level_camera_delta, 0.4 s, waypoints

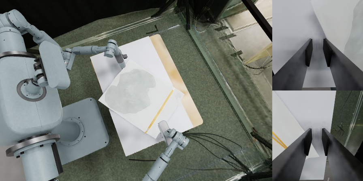R 177 1145 23, 1 100 0, 38 0 -92, 24. L -114 1142 543, 10 99 3, 39 -1 -92, 25. Camera 1168, -1 96 28, 100 1 0

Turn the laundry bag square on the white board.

R447501495500500501499 L543499536505500491499
